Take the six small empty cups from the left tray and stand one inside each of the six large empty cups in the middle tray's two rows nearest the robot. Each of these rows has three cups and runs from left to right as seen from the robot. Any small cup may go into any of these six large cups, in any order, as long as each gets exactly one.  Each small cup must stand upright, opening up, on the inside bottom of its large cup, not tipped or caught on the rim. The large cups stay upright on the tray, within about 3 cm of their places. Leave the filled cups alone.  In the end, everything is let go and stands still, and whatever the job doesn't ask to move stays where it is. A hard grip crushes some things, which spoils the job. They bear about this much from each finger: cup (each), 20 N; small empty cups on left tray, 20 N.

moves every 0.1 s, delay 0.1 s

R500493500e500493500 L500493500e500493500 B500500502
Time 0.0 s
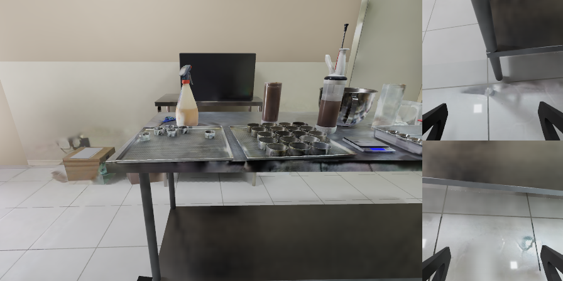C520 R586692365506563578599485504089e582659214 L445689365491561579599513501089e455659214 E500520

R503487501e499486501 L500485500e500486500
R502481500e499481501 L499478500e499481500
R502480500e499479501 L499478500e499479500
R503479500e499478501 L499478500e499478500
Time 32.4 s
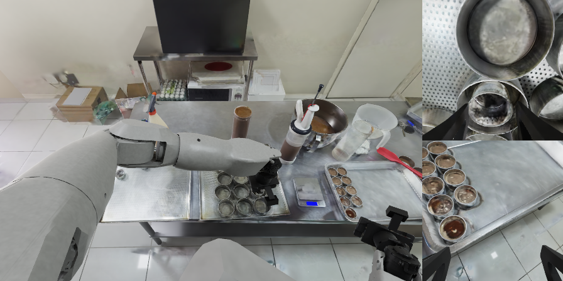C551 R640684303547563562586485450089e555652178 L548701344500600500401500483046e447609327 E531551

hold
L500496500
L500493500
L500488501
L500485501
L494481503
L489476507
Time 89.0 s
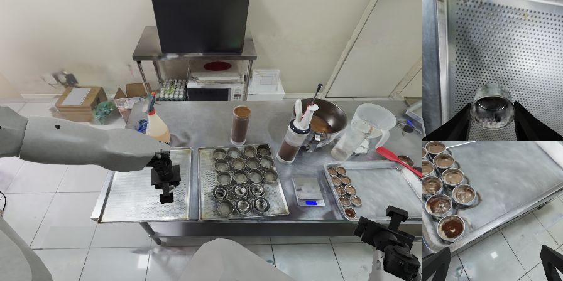C551 R643686307547563562585485450089e558654183 L467691345497600500402497482041e383577316 E531551

L571497480e534536517
L571496479e537537516
L570499476
L559503473
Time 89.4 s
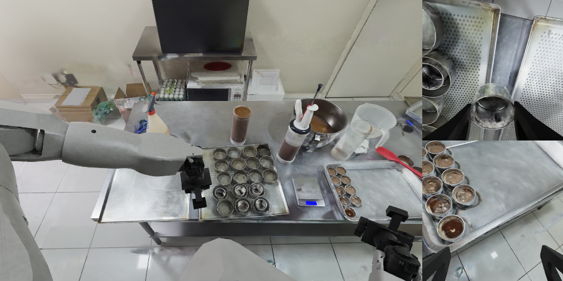C551 R643686307547563562585485450089e558654183 L494689338499600501402499482041e396589323 E531551

L557500480
L545500487
L536501493
L522503497
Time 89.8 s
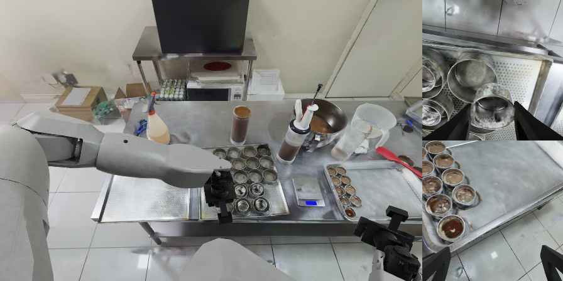C551 R643686307547563562585485450089e558654183 L512691329500600499401500484041e409599326 E531551

L515503499
L508504500
L505504501
L502502501
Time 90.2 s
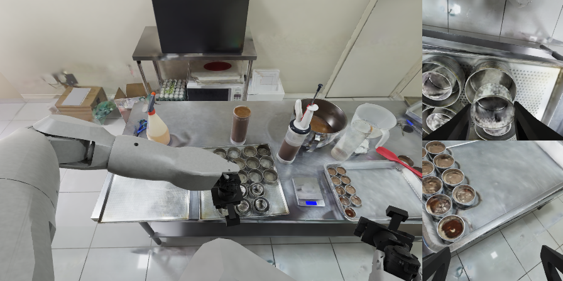C551 R643686307547563562585485450089e558654183 L515693329500600499401499484041e413602327 E531551

L502499501
L502498500
L502497501
L502498500
L501498500
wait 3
L500505501
L501512501
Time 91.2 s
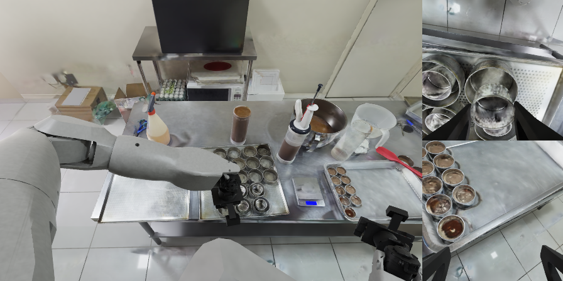C551 R643686307547563562585485450089e558654183 L515694330500600500401500484041e414603327 E531551

L501516500
L500517498
L499515497
L499512498
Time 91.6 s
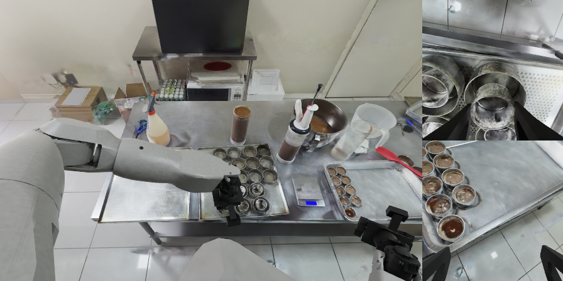C551 R643686307547563562585485450089e558654183 L516700330500600500401500483041e415605326 E531551

L500508499
L500505499
L500502499500500500514
L500501499500500500505
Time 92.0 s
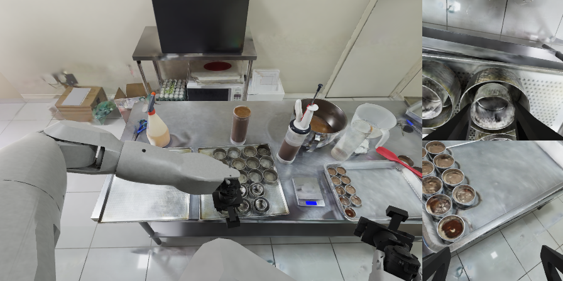C551 R643686307547563562585485450089e558654183 L516702330500600500401500483045e416606326 E531551

hold
hold
hold
hold
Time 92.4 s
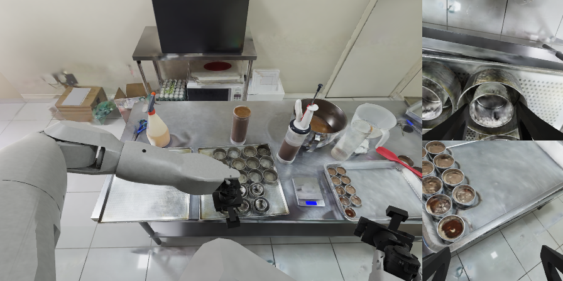C551 R643686307547563562585485450089e558654183 L516702330500600500401500483046e416606326 E531551

hold
L499496499
L500493499
L499488500
L500484501
L500479503
L501475505
L507465510501500500540
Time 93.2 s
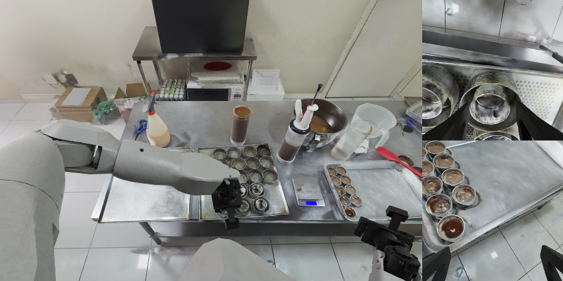C551 R643686307547563562585485450089e558654183 L515697329499600499401499484046e415604327 E531551

L509459512500500500540
L517454518501500499530
L520452522501500499510
L524455525
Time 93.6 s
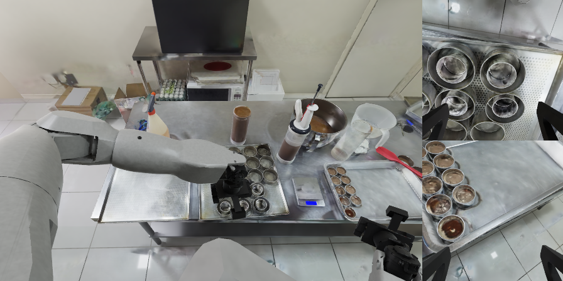C551 R643686307547563562585485450089e558654183 L520682334498600499401498483088e417600330 E531551

L527459526
L527467523
L523474520
L515482515
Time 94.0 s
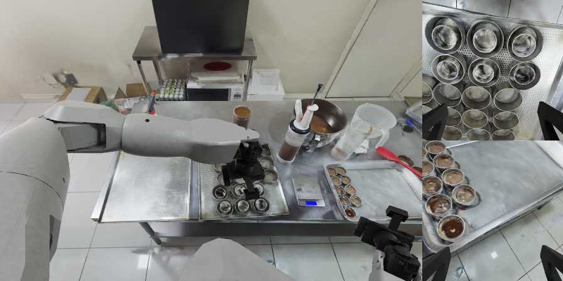C551 R643686307547563562585485450089e558654183 L529669343499600500401499484088e422597334 E531551

L510488510
L505493504
L502496501
L500497501
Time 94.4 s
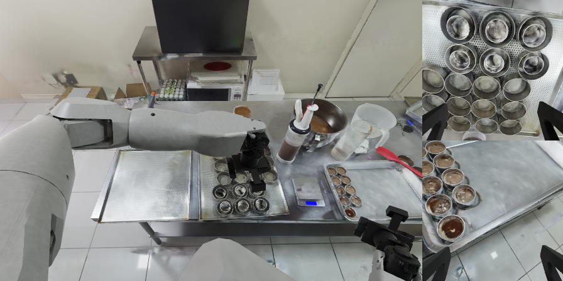C551 R643686307547563562585485450089e558654183 L532666345500600500401500484088e425596336 E531551

L500496501
L500496501
L500497501
L500498501
hold
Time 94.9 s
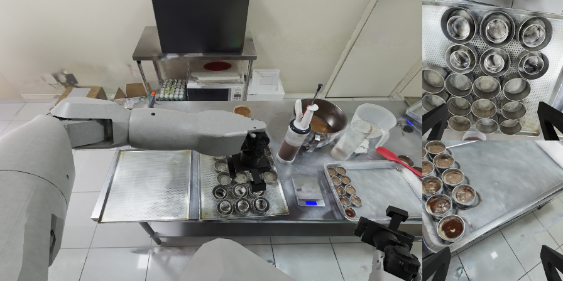C551 R643686307547563562585485450089e558654183 L532666345500600500401500484088e425596336 E531551

hold
hold
hold
hold
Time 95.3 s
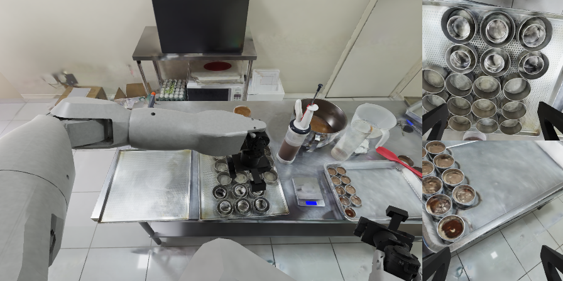C551 R643686307547563562585485450089e558654183 L532666345500600500401500484088e425596336 E531551

hold
hold
hold
hold
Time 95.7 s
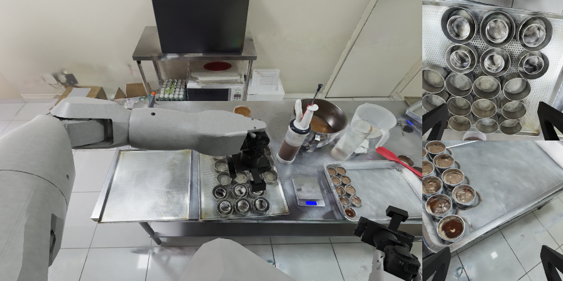C551 R643686307547563562585485450089e558654183 L532666345500600500401500484088e425596336 E531551

hold
hold
hold
hold
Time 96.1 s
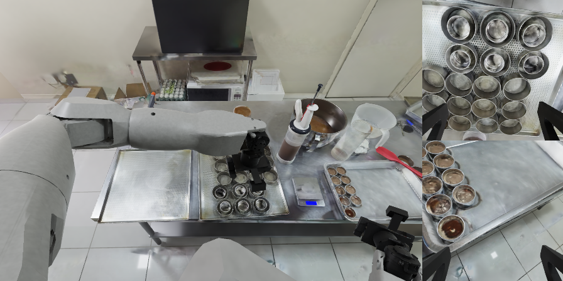C551 R643686307547563562585485450089e558654183 L532666345500600500401500484088e425596336 E531551

done
